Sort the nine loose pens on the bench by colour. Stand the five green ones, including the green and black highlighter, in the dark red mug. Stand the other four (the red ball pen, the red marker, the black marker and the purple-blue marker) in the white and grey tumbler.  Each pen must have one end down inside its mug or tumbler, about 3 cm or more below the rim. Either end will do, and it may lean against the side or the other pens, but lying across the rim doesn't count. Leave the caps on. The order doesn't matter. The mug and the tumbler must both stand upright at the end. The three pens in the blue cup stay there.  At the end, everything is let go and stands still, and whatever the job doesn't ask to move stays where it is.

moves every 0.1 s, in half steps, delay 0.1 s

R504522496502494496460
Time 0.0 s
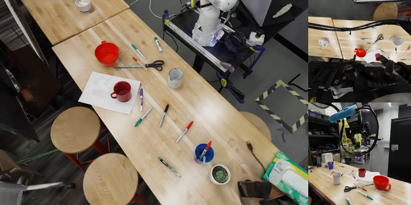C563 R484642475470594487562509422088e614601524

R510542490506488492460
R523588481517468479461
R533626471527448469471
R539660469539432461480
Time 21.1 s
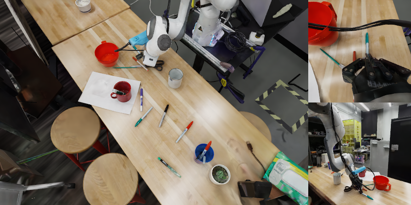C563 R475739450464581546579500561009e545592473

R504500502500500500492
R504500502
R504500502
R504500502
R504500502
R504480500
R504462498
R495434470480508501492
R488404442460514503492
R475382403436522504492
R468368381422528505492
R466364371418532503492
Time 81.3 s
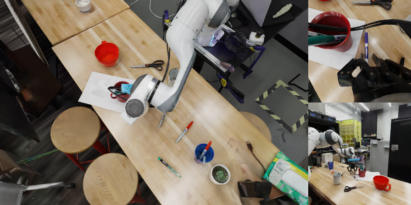C563 R479740367500588547600499502041e543634425

R498498500500498502460
R498498500500498502464
R498500502500498500473
R498500502500500500482
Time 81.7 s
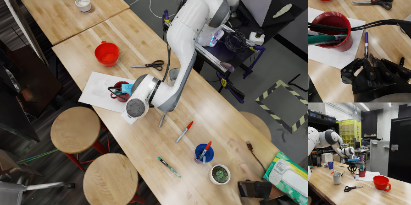C563 R479739366499589546600500502019e543634425

R496500502500500500490
R496500502500500500491
R498500500500500500491
hold
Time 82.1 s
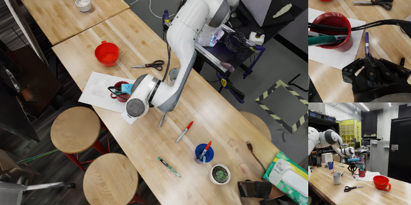C563 R479739367499589546600500502010e543634425

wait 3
R502482500
R502464502
R512448506494496494491
R524438515488492488491
R549424534477484475491
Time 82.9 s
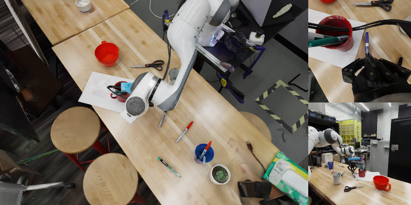C563 R479736366498589545600500503010e544631426

R571416546465478465491
R594402561449470454491
R610390576440464450491
R623374590430458450491
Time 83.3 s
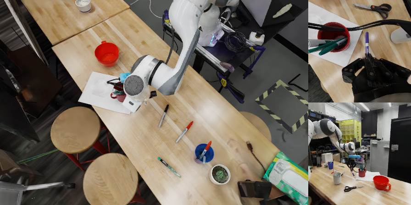C563 R485725370507595531598487516010e547615437

R631360602422456449491
R635354606415454455491
R633350606411456461491
R633364598407458467491
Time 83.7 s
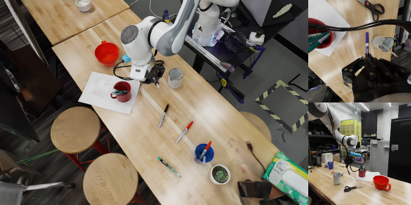C563 R501706382530595499586473544010e553593463

R633376590403462471491
R626412574409470479491
R616440562419476483491
R589472539440482490491
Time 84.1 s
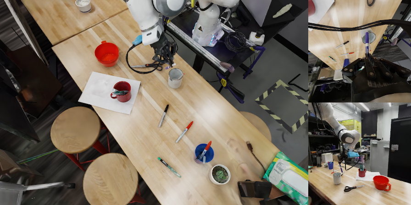C563 R519690395548581465572486568010e566585489

R561494518458488495491
R530496501476494499491
R508494490486498502491
R494488486490500502491
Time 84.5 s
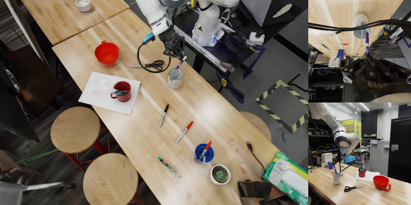C563 R530690400554570454567496574010e571584500

R491484484492500504491
R489482484492500504491
R489482484492500504491
R490484486494500502491
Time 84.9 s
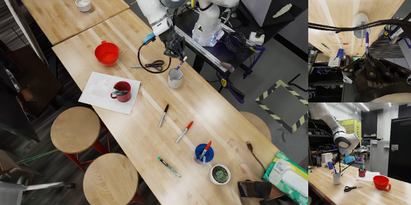C563 R530690400554570453567497574010e571584500

R492486490
R492492492
R494496496
hold
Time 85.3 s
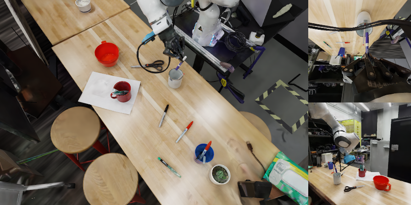C563 R529688398553569451568500574010e572584501

hold
hold
hold
hold
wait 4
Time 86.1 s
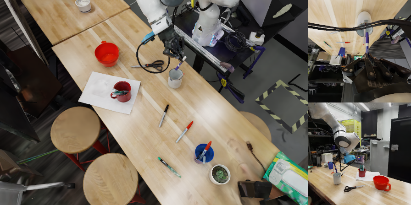C563 R529688398553569451568500574010e572584500

hold
hold
hold
hold
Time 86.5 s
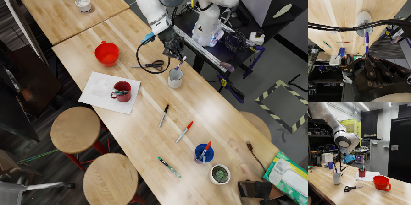C563 R529689398554569452567500574010e571584500

hold
R500508502
R498516504
R496538504
R494556506
R496574504
R496588504
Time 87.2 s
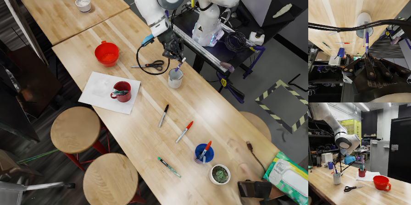C563 R529691398555569452567499575010e570584498

R498592502
R498594500
R500584500
R500576500
